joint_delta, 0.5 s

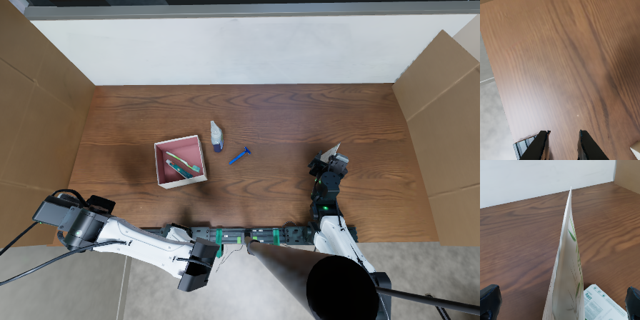R joints 1 49 7 25 26 9, 289 -321 164, 87 -42 -26, -44 -90 -1, 74. L joints 69 54 65 -66 0 0, 79 470 267, 19 53 -83, 94 -33 0, 19. Camera 28 31 907, 32 0 -95, -1 -100 0

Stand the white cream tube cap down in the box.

R465598511596465481499 L500500500500500500501
